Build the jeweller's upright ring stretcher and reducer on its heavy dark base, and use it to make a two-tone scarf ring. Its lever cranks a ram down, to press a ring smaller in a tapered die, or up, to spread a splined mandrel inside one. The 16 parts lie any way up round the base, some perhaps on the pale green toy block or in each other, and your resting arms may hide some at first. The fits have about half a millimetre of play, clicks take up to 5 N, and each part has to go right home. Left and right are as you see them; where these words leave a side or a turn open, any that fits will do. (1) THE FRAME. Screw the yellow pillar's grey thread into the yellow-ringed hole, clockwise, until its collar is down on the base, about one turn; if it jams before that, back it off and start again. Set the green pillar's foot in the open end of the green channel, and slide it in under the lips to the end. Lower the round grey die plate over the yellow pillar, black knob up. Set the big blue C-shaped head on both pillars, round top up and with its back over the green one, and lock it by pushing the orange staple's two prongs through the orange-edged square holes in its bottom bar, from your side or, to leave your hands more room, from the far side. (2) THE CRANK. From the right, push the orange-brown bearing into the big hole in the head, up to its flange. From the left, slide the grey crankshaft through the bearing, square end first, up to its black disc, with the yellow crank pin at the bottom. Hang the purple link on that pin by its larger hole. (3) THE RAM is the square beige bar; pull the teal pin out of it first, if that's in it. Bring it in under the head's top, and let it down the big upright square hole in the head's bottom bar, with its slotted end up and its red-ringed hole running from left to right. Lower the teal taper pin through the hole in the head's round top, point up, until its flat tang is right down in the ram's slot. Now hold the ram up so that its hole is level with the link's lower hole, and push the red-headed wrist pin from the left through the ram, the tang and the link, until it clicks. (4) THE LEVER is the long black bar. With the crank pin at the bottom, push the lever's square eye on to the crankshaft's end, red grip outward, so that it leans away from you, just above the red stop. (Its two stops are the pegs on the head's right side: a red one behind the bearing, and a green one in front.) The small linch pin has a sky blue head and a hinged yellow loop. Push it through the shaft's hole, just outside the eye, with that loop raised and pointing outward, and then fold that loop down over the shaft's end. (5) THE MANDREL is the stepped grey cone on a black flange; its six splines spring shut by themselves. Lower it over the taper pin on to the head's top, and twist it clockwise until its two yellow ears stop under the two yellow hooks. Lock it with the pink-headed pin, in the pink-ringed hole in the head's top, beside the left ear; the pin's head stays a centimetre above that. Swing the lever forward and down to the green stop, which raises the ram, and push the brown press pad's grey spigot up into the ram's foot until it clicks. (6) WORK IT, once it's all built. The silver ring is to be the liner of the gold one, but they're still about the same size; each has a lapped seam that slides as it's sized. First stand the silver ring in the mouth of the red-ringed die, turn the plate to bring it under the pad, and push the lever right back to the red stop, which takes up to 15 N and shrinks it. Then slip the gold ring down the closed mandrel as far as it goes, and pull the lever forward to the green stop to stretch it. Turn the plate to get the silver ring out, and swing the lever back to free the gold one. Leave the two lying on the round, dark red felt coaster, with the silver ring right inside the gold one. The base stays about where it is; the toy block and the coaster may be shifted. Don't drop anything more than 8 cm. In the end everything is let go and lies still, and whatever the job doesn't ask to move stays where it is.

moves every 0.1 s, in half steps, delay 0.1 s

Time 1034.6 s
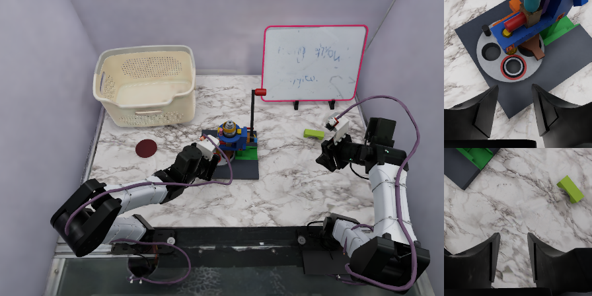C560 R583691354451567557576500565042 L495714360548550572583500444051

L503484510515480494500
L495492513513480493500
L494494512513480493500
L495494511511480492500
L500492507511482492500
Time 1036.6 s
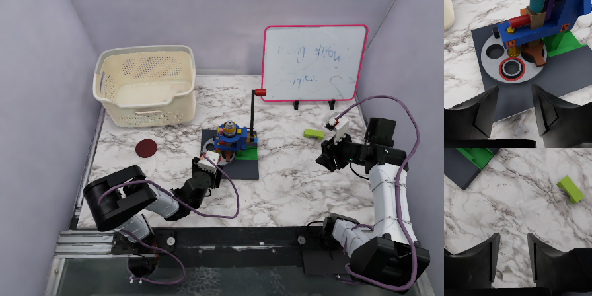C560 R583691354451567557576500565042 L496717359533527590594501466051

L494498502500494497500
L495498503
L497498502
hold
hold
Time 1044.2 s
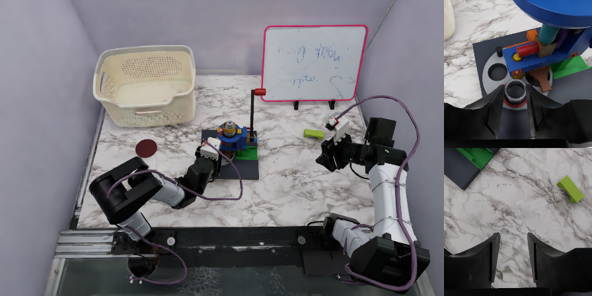C560 R583691354451567557576500565042 L498715369531528591595497468033

hold
L497504500
L497504500
L499504498
L499504498
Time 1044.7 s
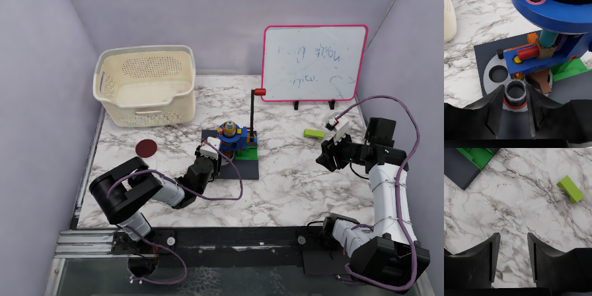C560 R583691354451567557576500565042 L498715369531527591595498469033

L499504498
L499504498
L500504497
L500504497
L473504490499496498500
L447504484499490496500
L418506478499482491500
L398504477499476488500
L395500484502472486500
L400498501503466488500
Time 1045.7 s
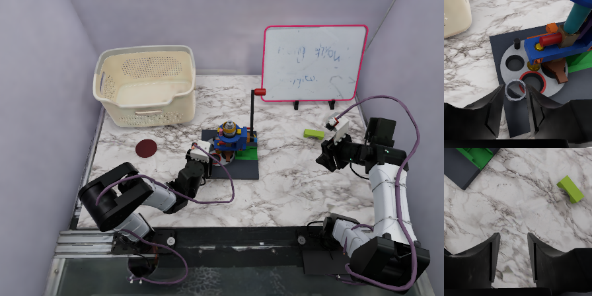C560 R583691354451567557576500565042 L486716366524527593597497476033

L400498515503462490500
L410496523501464492500
L409494528501462494500
L408496529500462497500
L415502526499464498500
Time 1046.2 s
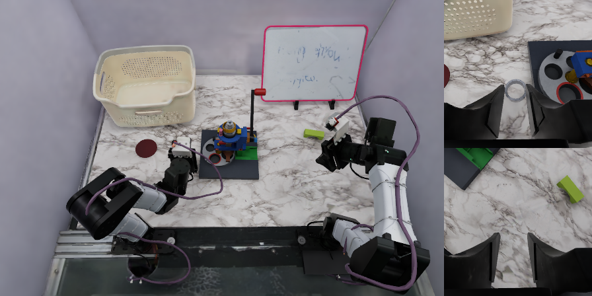C560 R583691354451567557576500565042 L470713372504524597600494497033

L415502529498462501500
L416496533498462501500
L421496534498464501500
L417496532497464502500
L414500527495464503500
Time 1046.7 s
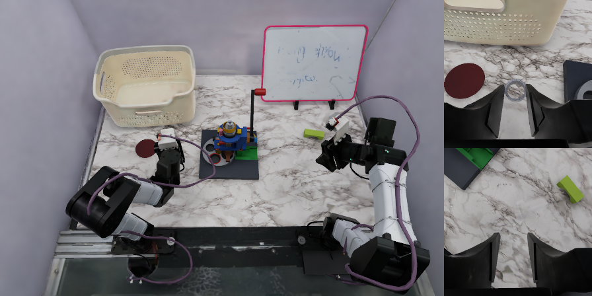C560 R583691354451567557576500565042 L455711378483522596598495519033

L416502523495464503500
L409502521495462503500
L408502516494464505500
L409502514494464505500
L423518509495470503500
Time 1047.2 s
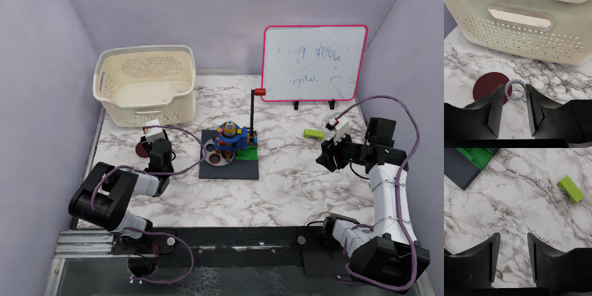C560 R583691354451567557576500565042 L438709383461522590591496540033

L441532503494476502500
L453542499494482502500
L461528501500484500500
L466512504504486499500
L476504505507488500500
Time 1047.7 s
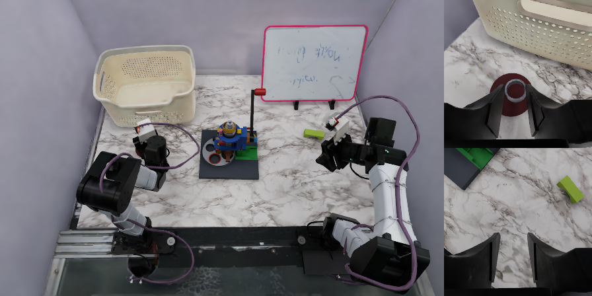C560 R583691354451567557576500565042 L430717384452526584587501550033

L482504503507492500500
L488506504506494498500
L488508501504494499500
L489512498504496499500
L489514498
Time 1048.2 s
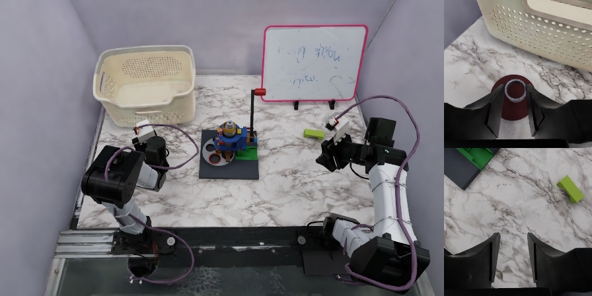C560 R583691354451567557576500565042 L429718385450524583586500551033

L490514497
L489512495
L490506493
L489506491
L490506490
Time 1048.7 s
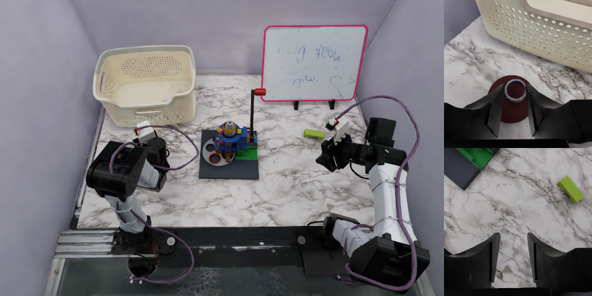C560 R583691354451567557576500565042 L429719386450523584586498551033

L490508490
L489510488
L489510488
L492510489
L496508491
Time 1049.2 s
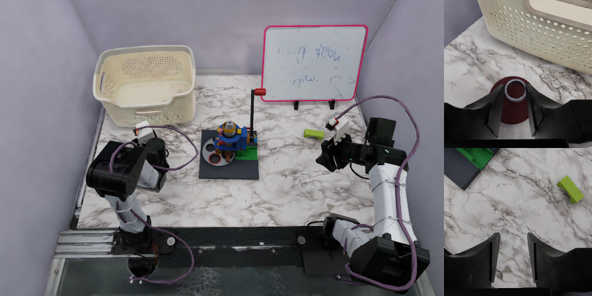C560 R583691354451567557576500565042 L428719385449523583585498552033

L499504496
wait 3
L500506500
L500510500
L499514498
L499514498
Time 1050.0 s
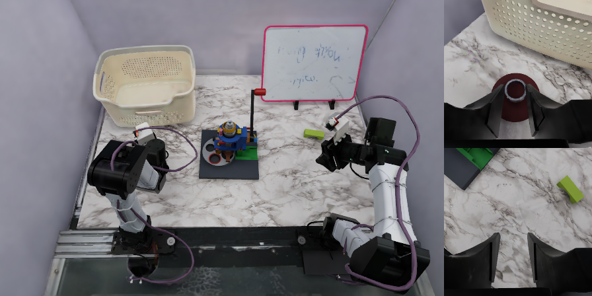C560 R583691354451567557576500565042 L428722384449524583585500553033

L498510501
L500508503
L498508504
L498508504502500499500
L498508504
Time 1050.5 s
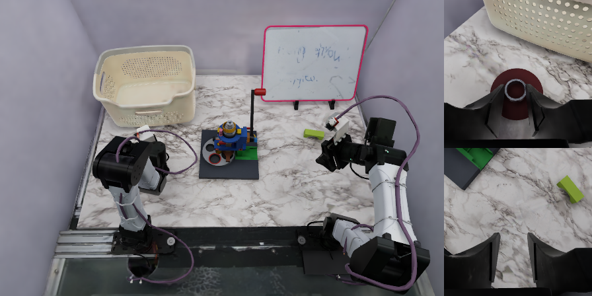C560 R583691354451567557576500565042 L427725383449524582585500553033

L500508503
L501504504
L501504502
L500504500
L500506500
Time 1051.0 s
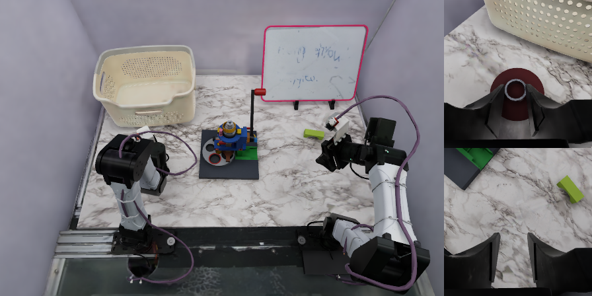C560 R583691354451567557576500565042 L427725384448523582585499553033

L500504500
L500504500
L500504500
L503506500
L503504500
L503504500
L503504500
L503504500
L502504499
L502504499497502500518
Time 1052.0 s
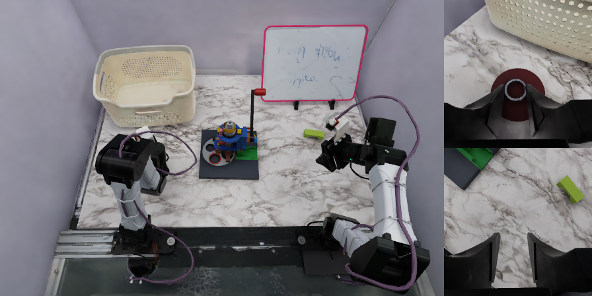C560 R583691354451567557576500565042 L427725384448523582584499554033

L502504499497502500518
L502502499498500501514
hold
L498496501
L498496501
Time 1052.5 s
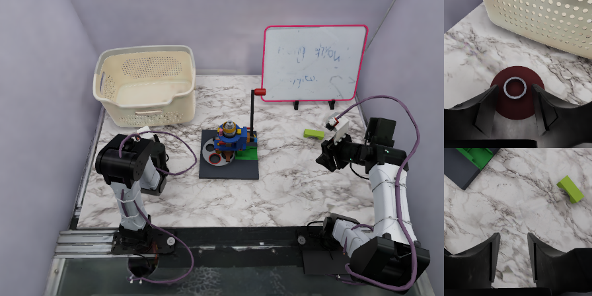C560 R583691354451567557576500565042 L427726384449525582585500553050

L500496503
L498496501
L498496501
hold
L500496503
L501496502
L502496503
L502494503
L502496503
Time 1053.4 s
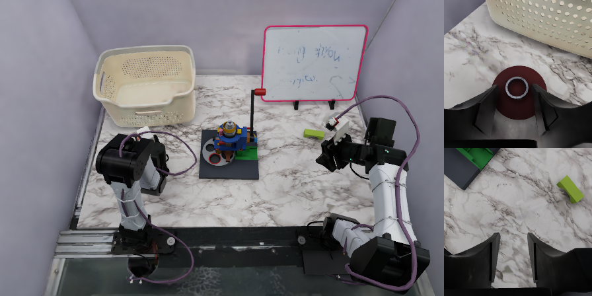C560 R583691354451567557576500565042 L427726383448524582584500554050

L502496503
L502496503
hold
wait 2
L513494488
L526490474502502499500
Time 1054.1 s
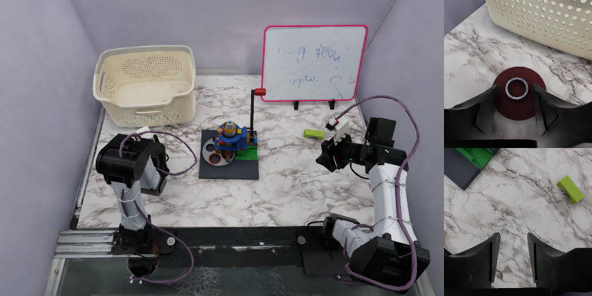C560 R583691354451567557576500565042 L427726383448524582584500554050

L532486459
L531484448
L534478448500498497500
L541480448498498497500
L549478475498502497500
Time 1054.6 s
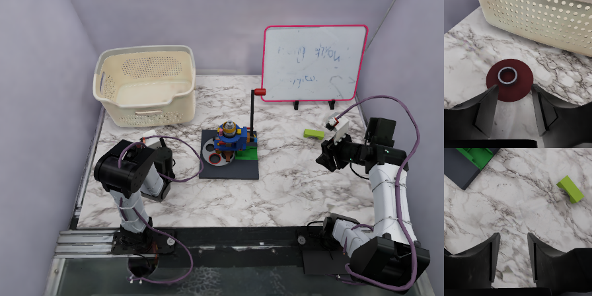C560 R583691354451567557576500565042 L436720378452521585587498549050

L549480499496506498500
L546482523496508501500
L535484529497506500500
L557462545502514499500
L576446554503522498500
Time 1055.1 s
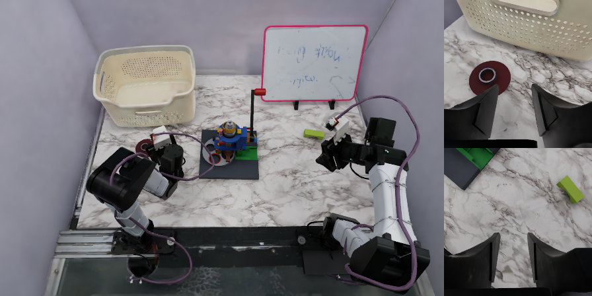C560 R583691354451567557576500565042 L446715381457520588590497544050

L598424568506528498500
L609408572507532500500
L609406562504534502500
L607408553503536505500
L606402545503536505500
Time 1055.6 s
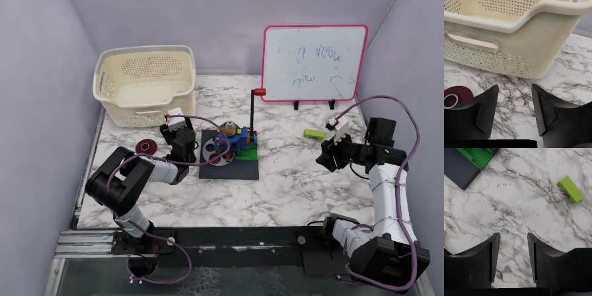C560 R583691354451567557576500565042 L465698395472512595595491529050

L604396539505536506500
L589408527503532505500
L573420516503528505500
L559434507502524506500
L555438505502522506500
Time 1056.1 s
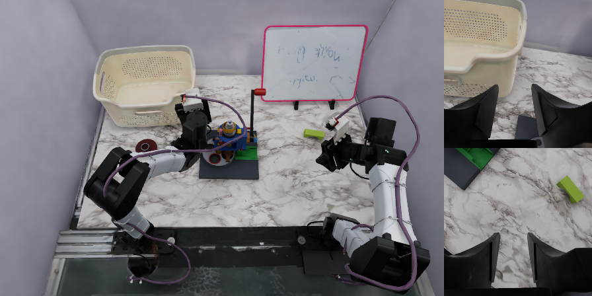C560 R583691354451567557576500565042 L480682401487507599599490514050

L555430505503522505500
L554422503506522501500
L552418500506522501500
L552416497506522501500
L553416494507522503500
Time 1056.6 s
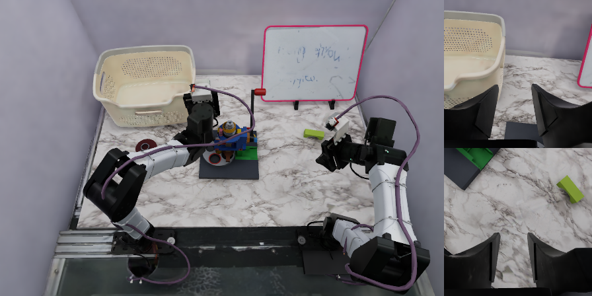C560 R583691354451567557576500565042 L489671403496503600600491504050

L551416493507522503500
L549418489507522503500
L546416489507522503500
L544414486508522501500
L543412481508522501500
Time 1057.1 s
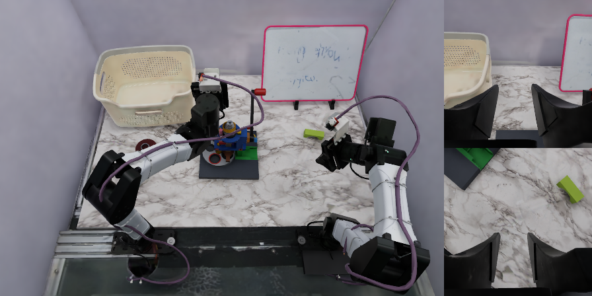C560 R583691354451567557576500565042 L498659403505499600599491495050

L542412480508522501500
L542410477510522503500
L549386469512526503500
L558366461513530505500
L566362455509538509500
